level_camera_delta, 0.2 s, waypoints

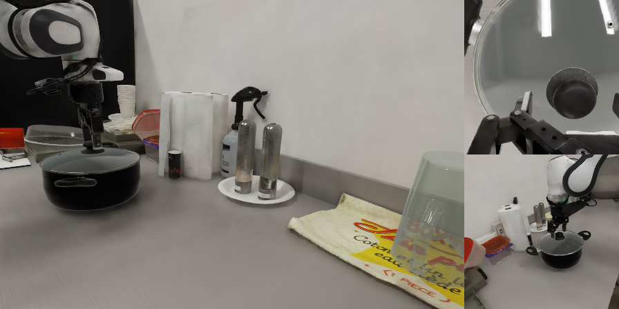R -352 189 744, 3 100 3, -62 -1 78, 83. Camera 329, 1 25 97, 100 -5 0

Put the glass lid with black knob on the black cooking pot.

R498498499500500500501
